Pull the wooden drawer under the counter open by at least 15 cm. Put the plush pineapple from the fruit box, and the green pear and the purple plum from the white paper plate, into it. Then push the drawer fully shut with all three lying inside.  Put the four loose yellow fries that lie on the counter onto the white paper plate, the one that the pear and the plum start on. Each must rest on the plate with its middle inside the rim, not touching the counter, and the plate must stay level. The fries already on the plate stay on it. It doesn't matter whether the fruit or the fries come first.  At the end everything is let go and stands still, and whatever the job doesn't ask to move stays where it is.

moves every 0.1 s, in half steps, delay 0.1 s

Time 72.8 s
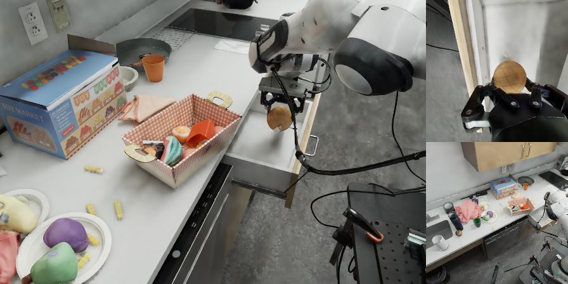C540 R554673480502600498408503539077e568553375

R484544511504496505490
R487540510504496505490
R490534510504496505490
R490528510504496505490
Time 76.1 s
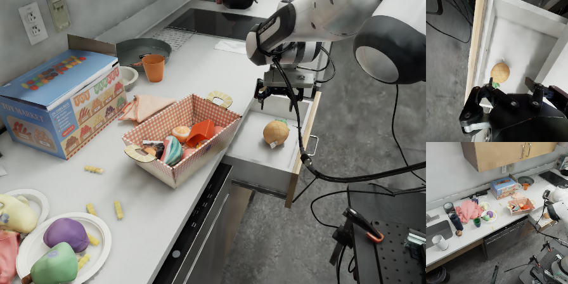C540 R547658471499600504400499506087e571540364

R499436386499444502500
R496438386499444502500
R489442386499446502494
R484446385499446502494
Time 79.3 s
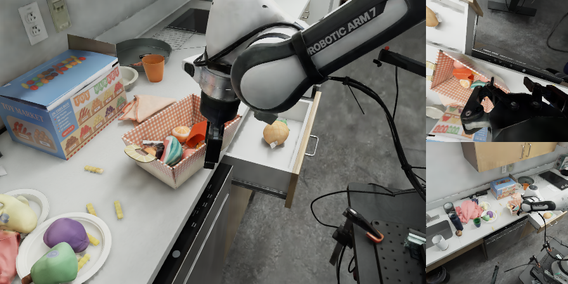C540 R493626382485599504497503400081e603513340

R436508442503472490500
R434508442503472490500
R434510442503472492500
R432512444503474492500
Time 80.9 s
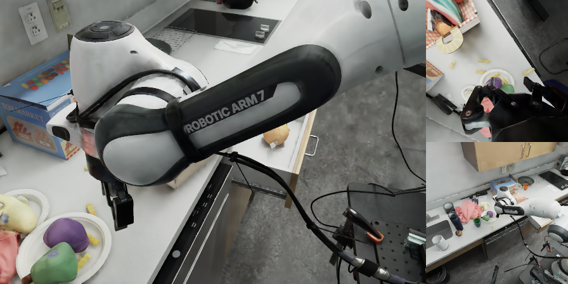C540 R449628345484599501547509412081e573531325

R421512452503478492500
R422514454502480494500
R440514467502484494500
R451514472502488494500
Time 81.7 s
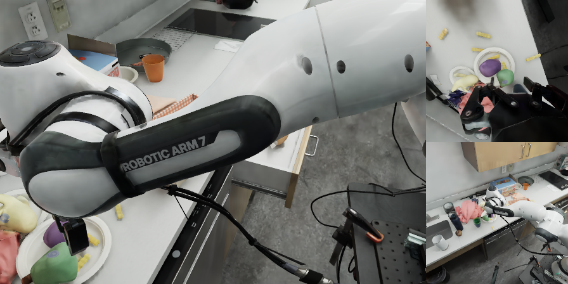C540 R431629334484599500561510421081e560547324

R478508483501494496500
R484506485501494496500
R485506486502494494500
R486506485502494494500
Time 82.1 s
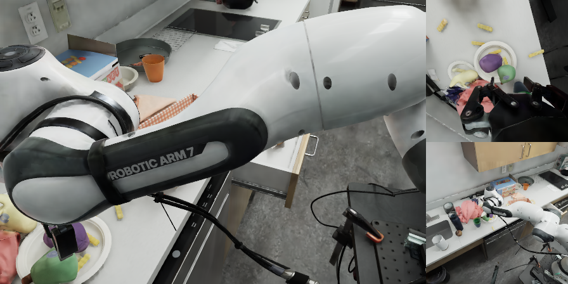C540 R427630332484599500563510423081e557552325

R488506486502494494500
R493506490501496496500
R498506493
R504504495
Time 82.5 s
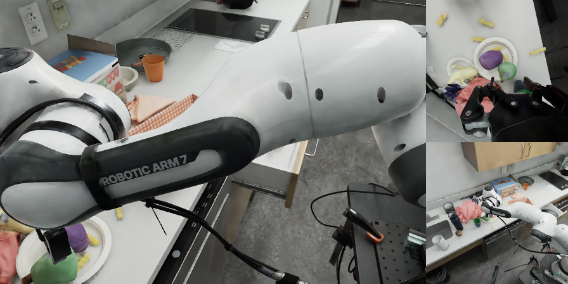C540 R425630331484599500565510424081e555556325

R506504495
R508502493499498494500
R509502494500498493500
R506502495
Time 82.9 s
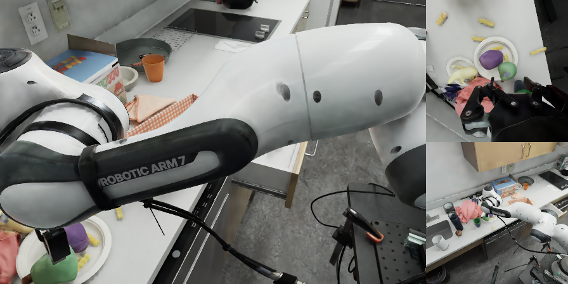C540 R425630331485599499565510425081e555557325

R502502497
hold
hold
hold
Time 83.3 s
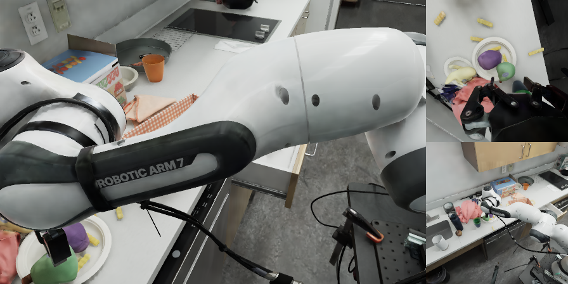C540 R425630330487599499566508425081e554558326

hold
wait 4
R498530499501502506500
R492560497501502508500
R492564497500502510500
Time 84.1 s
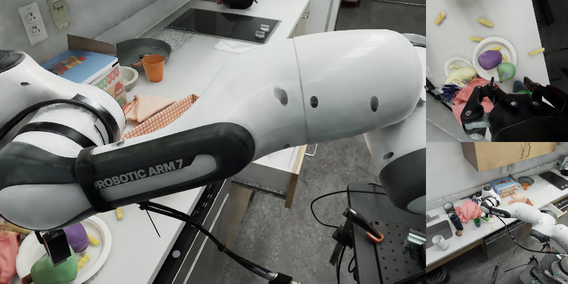C540 R425632330486599500566509425081e554559326

R493574492500500507500
R492574491
R490564493
R488554493
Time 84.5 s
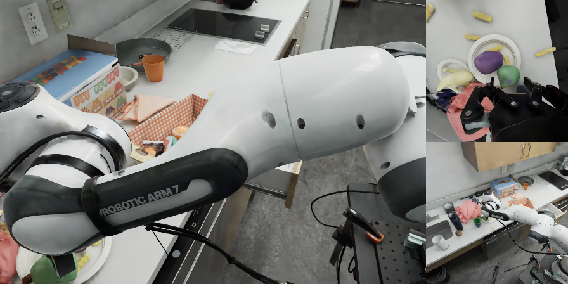C540 R424642330485599500565510424081e553561325

R489534494
R489518494
R489504494498498506460
R490496493498498506460
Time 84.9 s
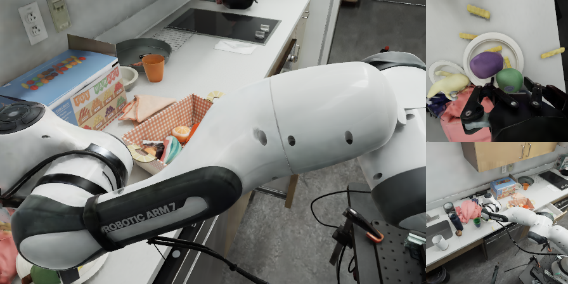C540 R424648330485599500565510424080e552563324

R492492494498498506460
R492490494499498504460
R494488495499498504460
R496488495499498504460
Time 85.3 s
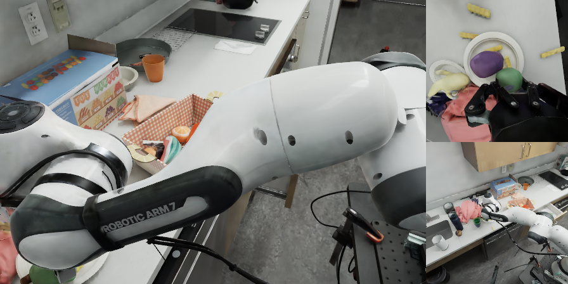C540 R424647330485599500565510424059e552563324

R505446496499498504460
R514404498499498504460
R515410496
R521432499
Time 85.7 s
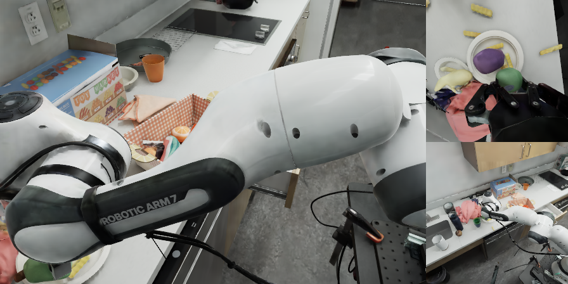C540 R422641330482598500564511424059e553562324

R524468498
R524494501
R522506501
R520504500
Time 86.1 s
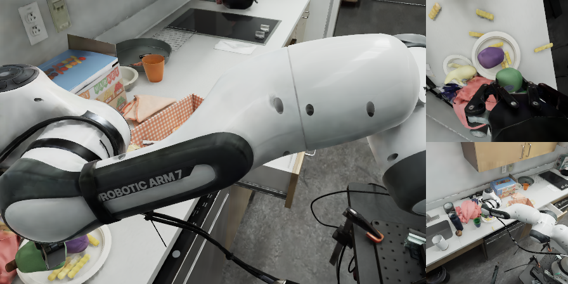C540 R423635329482598499564511424059e554558325

R517500501
R515498504
R510502507
R504504508
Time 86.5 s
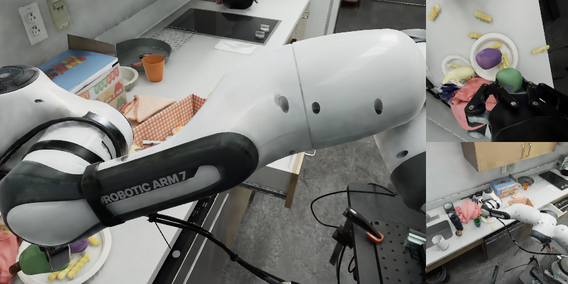C540 R425634329483598499565511425059e555556324

R501506506
R496506502
R496504499
R494500498
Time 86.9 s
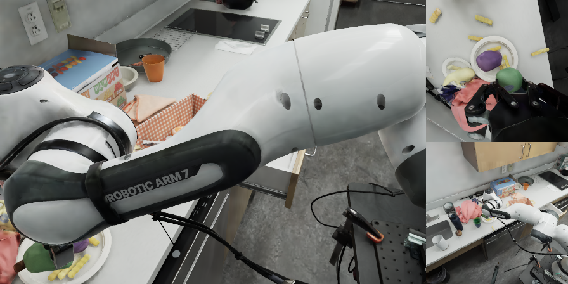C540 R426635330483599500565511425059e556555324

R494500498
R496500499
R496500499
R496500499
R496500499
R496500499
R496500499
R496500499
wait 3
R497504500
R499504502
hold
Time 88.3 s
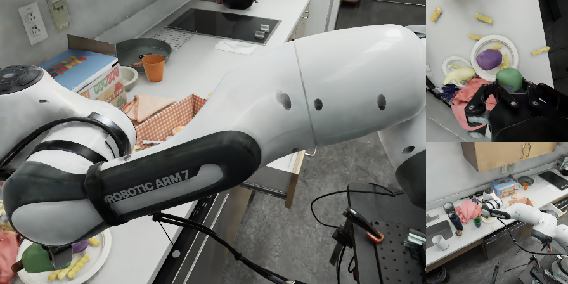C540 R425634329482598500565512425059e556555324

hold
hold
hold
hold
hold
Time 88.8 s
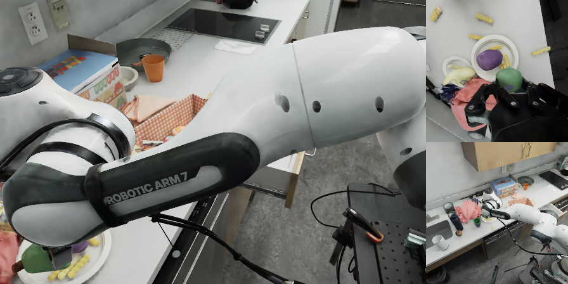C540 R425635330482598500565512425059e556555324

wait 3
R531500506497506500490
R559498515496510499490
R584496521494514501490
R606488525492518501490
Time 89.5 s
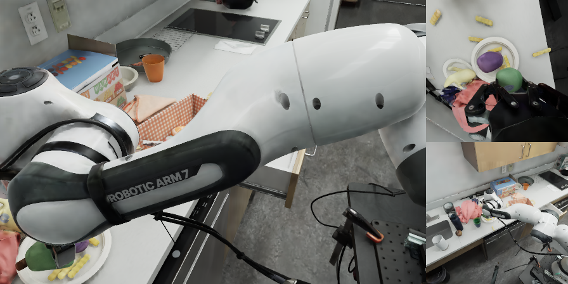C540 R426636331482598500564511424059e557553324

R621484526490518503490
R628484527490518503490
R633488530490518503490
R634490532489520502490
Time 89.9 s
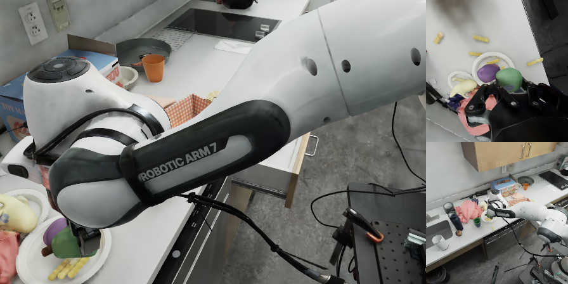C540 R437635337481598499558511419059e564541324

R631494532488520503490
R629494535489518504490
R627496538489518504490
R622496538489518504490
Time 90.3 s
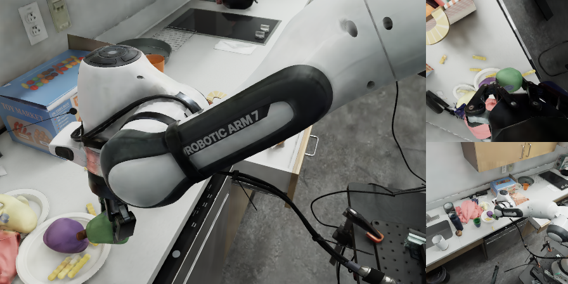C540 R450634343481598498552509415059e574531325

R621496539488518506490
R619496542488518506490
R615496540488518506490
R613498543488518506490
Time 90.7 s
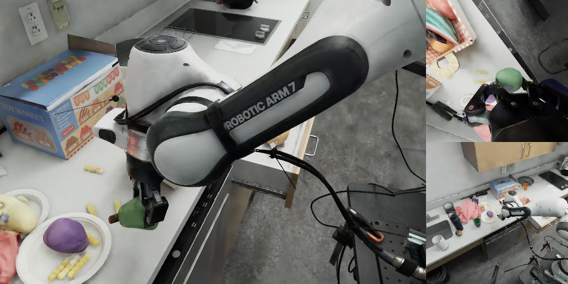C540 R463634352480598497545507411059e582523329

R610498543488516506490
R606500543488516506490
R605500544488514506490
R604500549488514506490
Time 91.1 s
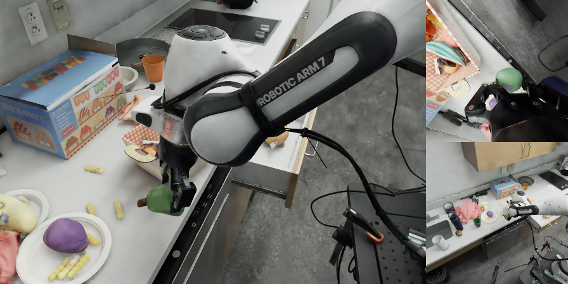C540 R475635360479598496538504407059e590518333

R600502551490512507490
R600502553488512509490
R599502555488512509490
R596504553490510507490
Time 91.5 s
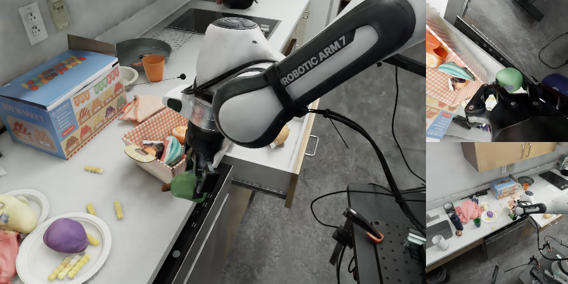C540 R487635370478597495531502405059e597515337

R593504553490510507490
R590504553490510507490
R588506552491510508490
R587506554490510510490
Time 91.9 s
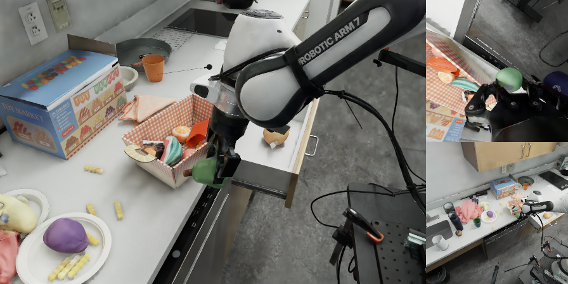C540 R497636380477597494525500403059e604513341

R587508554490510510490
R583508553491510508490
R582508555491510508490
R580510553491510508490
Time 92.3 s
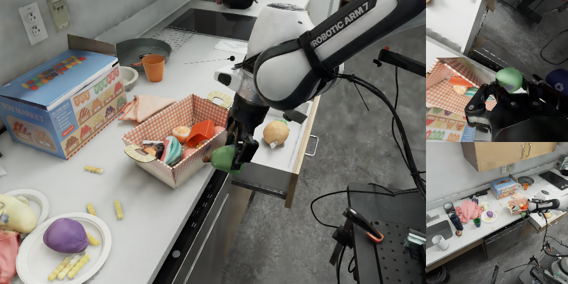C540 R508636392475597493520498402059e609511345

R578512552491510508490
R577514554491510508490
R576516552491510508490
R574516551491508508490
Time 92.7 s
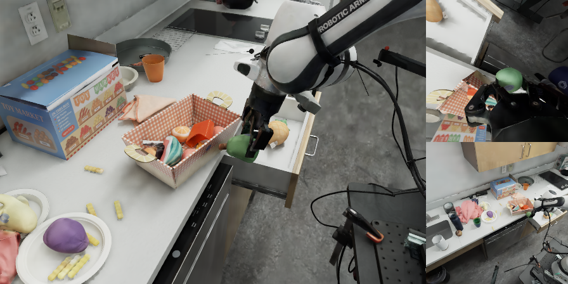C540 R517637403474596493514496401059e612511347

R573518553490510507490
R572520554490510507490
R570524553489510504490
R566530558489510504490
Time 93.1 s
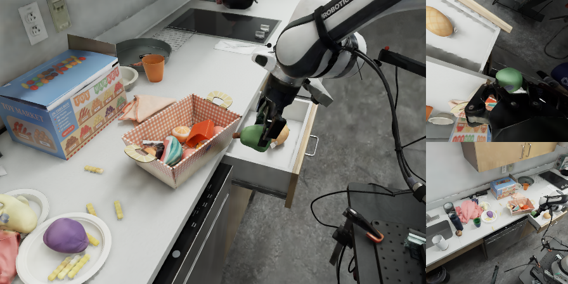C540 R526639414471595492509494401059e613511349

R563534563490512503490
R558536566490512503490
R553540573492514501490
R549546575492514501490
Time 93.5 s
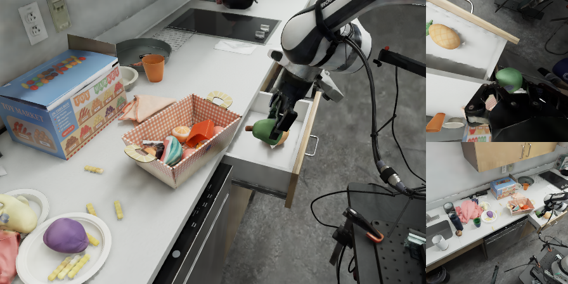C540 R535642424468594490503490400059e610512351

R545548577492516501490e430530532
R536558578490518503490e421538541
R525564577489520504490
R517568573489520504490
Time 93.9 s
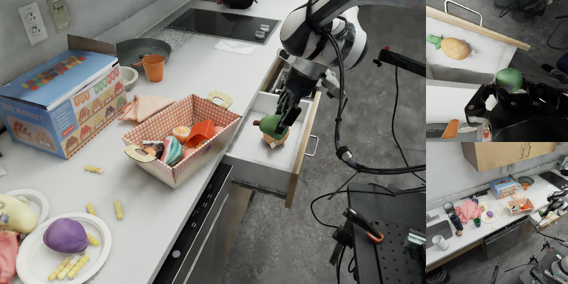C540 R541647435466593490494487401059e601516355

R498576566490520503490
R482584559490520503490
R470586553490518503490
R465590549492516504490
